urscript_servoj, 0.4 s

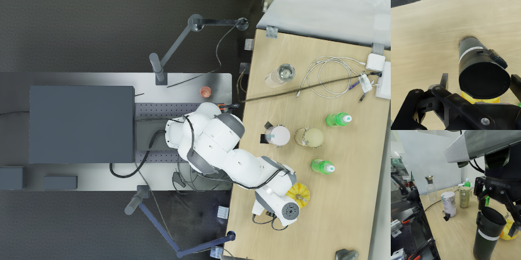R joints -27 -5 -15 -146 -1 143 -23, 337 -303 206, 0 -1 -100, 35 94 -1, 88. Camera -67 -12 2013, 3 1 -100, 100 0 3
servoj([-0.4731, -0.0854, -0.2599, -2.5489, -0.0088, 2.4941, -0.3956])
rq_move(1)

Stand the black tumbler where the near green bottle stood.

servoj([-0.4787, -0.1667, -0.2599, -2.4724, -0.0381, 2.3364, -0.3803])
rq_move(0)
